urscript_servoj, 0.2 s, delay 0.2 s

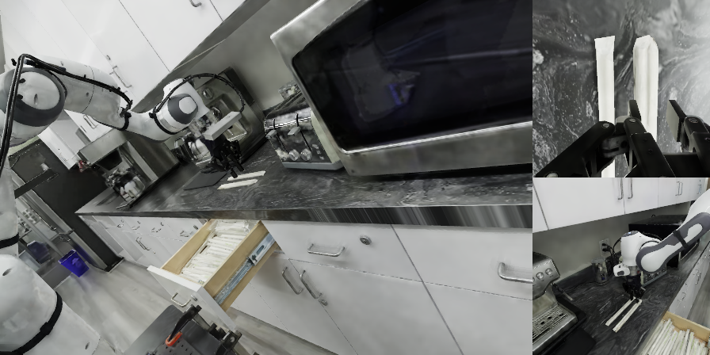R joints 14 32 9 -97 -7 128 -67, 626 248 54, 0 -2 -100, -100 -4 0, 31. Camera 138 -698 333, 49 81 -32, 62 -58 -53
servoj([0.2413, 0.5620, 0.1612, -1.6929, -0.1159, 2.2325, -1.1780])
rq_move(165)

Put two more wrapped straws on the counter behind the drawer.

servoj([0.2066, 0.3302, 0.1761, -1.8520, -0.0572, 2.1649, -1.2223])
rq_move(0)
